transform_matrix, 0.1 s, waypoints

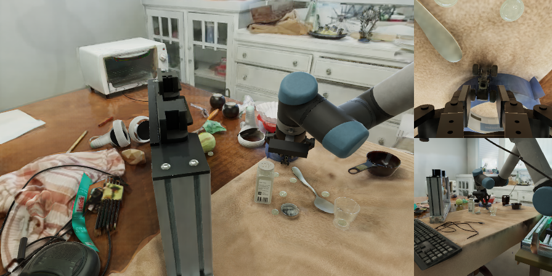R 655 -43 44, 24 -44 -87, 88 47 1, 23. Camera 316 595 498, 63 -59 -51, -69 -72 -2
matrix: -0.406 0.882 0.240 0.655 0.765 0.471 -0.438 -0.043 -0.499 0.006 -0.866 0.044; gripper: 0.023

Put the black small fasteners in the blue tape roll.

matrix: -0.406 0.882 0.241 0.657 0.765 0.472 -0.438 -0.044 -0.499 0.007 -0.866 0.052; gripper: 0.000
